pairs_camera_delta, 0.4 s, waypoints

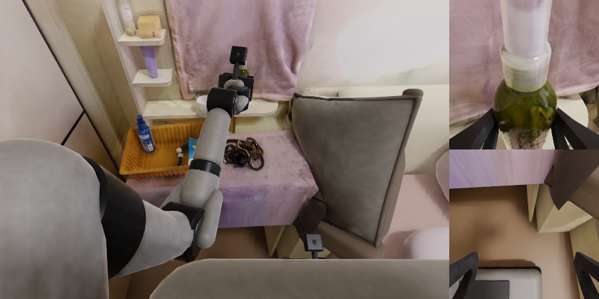R 223 325 649, 1 3 100, 100 1 -1, 89. L 54 -216 713, 27 -44 85, 96 20 -20, 46. Base. Camera 580, 0 -70 -72

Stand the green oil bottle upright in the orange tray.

R: position x=+0 y=+0 z=+0 rotation rx=-0.1 ry=+0.0 rz=+0.0 grip=-1 | L: position x=-12 y=+2 z=-21 rotation rx=+1.6 ry=-0.6 rz=-1.1 grip=-45 | base forward=+0 left=+0 turn_left=+0.0
